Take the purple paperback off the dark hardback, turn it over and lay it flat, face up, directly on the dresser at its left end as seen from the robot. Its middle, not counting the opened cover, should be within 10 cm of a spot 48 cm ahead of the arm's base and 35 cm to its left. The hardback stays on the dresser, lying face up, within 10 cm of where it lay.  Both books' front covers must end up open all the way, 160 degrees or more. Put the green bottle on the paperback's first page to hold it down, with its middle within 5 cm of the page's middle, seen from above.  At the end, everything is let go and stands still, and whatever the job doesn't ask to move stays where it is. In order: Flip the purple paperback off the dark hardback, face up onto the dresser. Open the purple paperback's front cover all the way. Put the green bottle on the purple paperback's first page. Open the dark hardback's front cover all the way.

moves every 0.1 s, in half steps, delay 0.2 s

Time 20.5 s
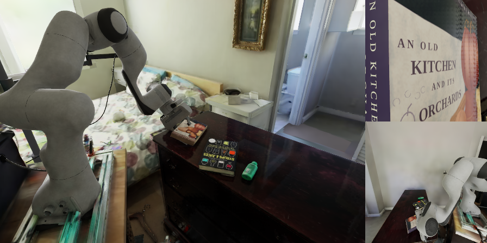C527 R496631483560574470567433468067e426504432

R488506503
R488506506
R489506505
R492506504
R492508504
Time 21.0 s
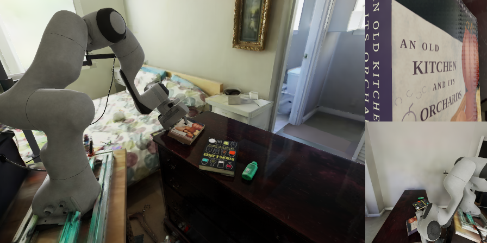C527 R492631484560574470567433468067e425504432

R495508504
R498506503
R502504501
R502504501
R502504501
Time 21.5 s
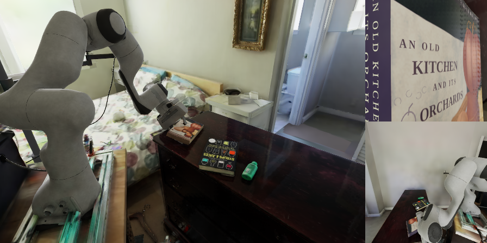C527 R491632485560574470567433468067e424504432

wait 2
R504492498
R507482497
R520472490
R527468483
R532466479
R531466481
R527462483502498504500
R526462482503498507500
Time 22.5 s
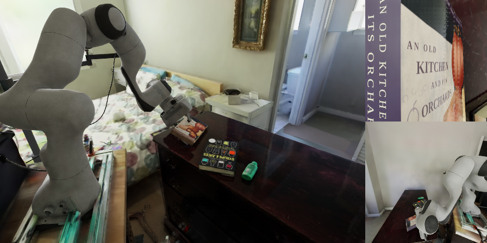C527 R497626483560574470567433468067e426500429

R527462483505500511500
R526464482505500511500
R525466483505500511500
R525470483505500511500
R517476487503498510500
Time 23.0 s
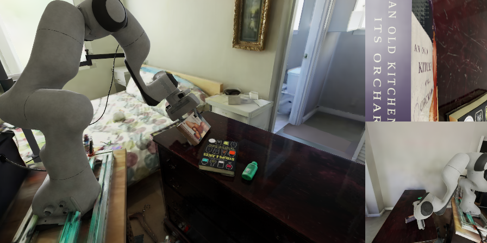C527 R506616479555579473571438466067e430494423

R509478491503498507500
R492482497
R486484502
R488490499
R494494498
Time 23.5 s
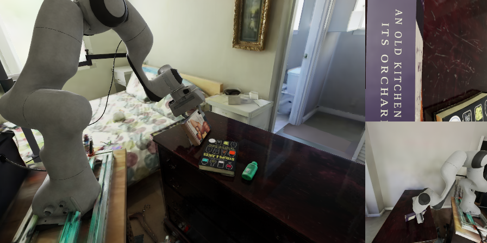C527 R509611477551582475574443464067e433491419

R498498496
R498498496
R497498498
R497498498
R497498498
R497498498
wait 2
